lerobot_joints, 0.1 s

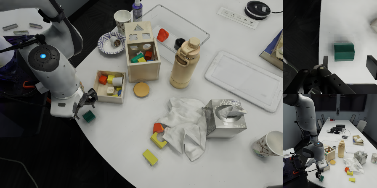R joints -30 36 3 -149 21 185 3, 328 -200 72, 0 0 -100, 79 61 0, 67. Camera 538 -476 745, 2 45 -89, 100 -5 0
{"j1.pos": -30.4, "j2.pos": 35.6, "j3.pos": 3.2, "j4.pos": -148.8, "j5.pos": 20.9, "j6.pos": 184.8, "j7.pos": 2.6, "grip.pos": 76}

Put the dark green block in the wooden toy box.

{"j1.pos": -31.0, "j2.pos": 37.9, "j3.pos": 3.3, "j4.pos": -146.8, "j5.pos": 20.5, "j6.pos": 185.7, "j7.pos": 2.2, "grip.pos": 76}
